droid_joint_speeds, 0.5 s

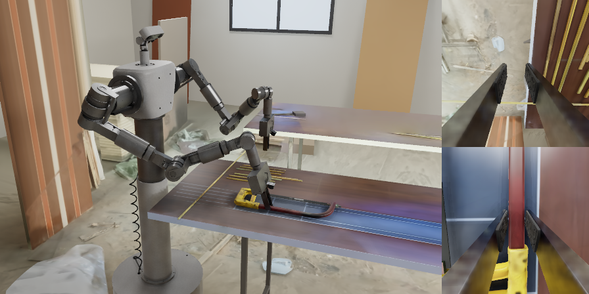R joints 150 -102 -102 -51 -2 93 17, 646 -137 26, 33 -1 -94, -1 -100 0, 24. L joints -123 -80 116 -106 -29 129 -37, 498 401 90, 0 0 -100, 0 -100 0, 26. Camera 984 -1680 867, -32 88 -34, 94 34 0

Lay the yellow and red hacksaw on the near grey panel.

[-0.01, 0.00, 0.00, 0.02, 0.00, -0.03, 0.00, 1.00, 0.00, 0.00, 0.00, 0.00, 0.00, 0.00, 0.00, 0.73]
